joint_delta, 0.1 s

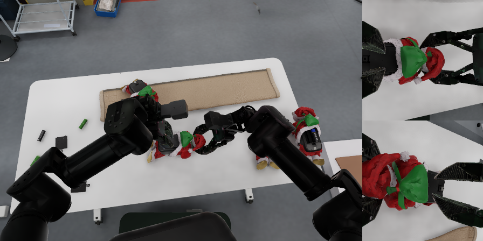R joints -41 -39 52 -87 -6 16 68, 438 -80 59, -10 64 -77, 99 15 0, 47. L joints -50 23 -59 -101 -23 65 -85, 436 13 113, -7 -35 -93, -100 -2 8, 26. Camera 152 -10 922, 41 -2 -91, -1 -100 1

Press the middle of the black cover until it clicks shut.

R500500500500500500500456 L423480413524512551492474
